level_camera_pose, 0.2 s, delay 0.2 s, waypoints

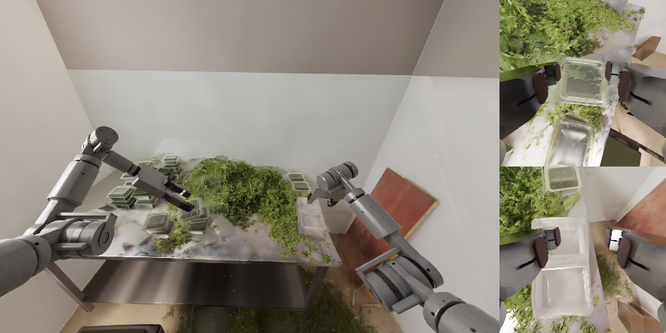R 428 685 783, 13 83 54, 97 0 -23, 101. L -308 602 687, 59 77 25, 38 1 -93, 102. Base. Camera 816, 1 49 87, 100 -2 0
R607671446513583554597500477101 L423651422559577525538501407102 B500500500

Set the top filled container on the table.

R608671446514583555597500476101 L423651422560577523534501406102
